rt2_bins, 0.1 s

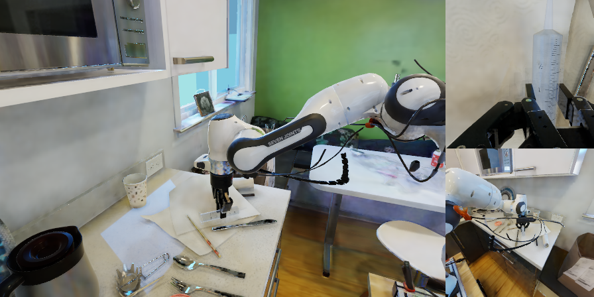R 650 -135 36, 3 -3 -100, -73 68 -4, 30. Camera 331 530 556, 40 -84 -36, -91 -42 0

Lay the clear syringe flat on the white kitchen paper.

0 128 127 128 127 128 127 242
